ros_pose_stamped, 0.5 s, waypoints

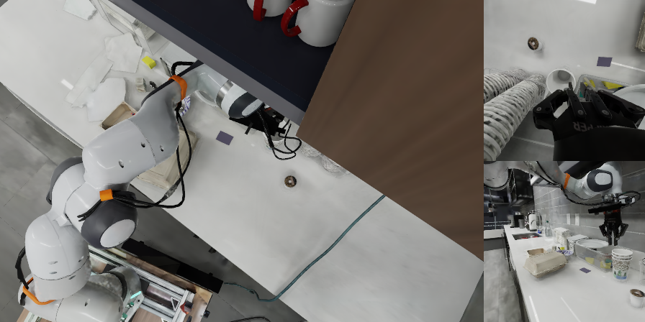R 679 -247 178, -2 -10 -99, 3 99 -10, 25. Camera 270 -346 1125, 26 11 -96, 39 -92 0
pose: {position: {x: 0.6794, y: -0.2473, z: 0.1776}, orientation: {x: -0.014, y: -0.999, z: 0.050, w: 0.008}}
gripper: {position: 0.0255}

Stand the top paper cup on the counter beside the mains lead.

pose: {position: {x: 0.6829, y: -0.2478, z: 0.1472}, orientation: {x: -0.015, y: -0.999, z: 0.050, w: 0.003}}
gripper: {position: 0.0257}
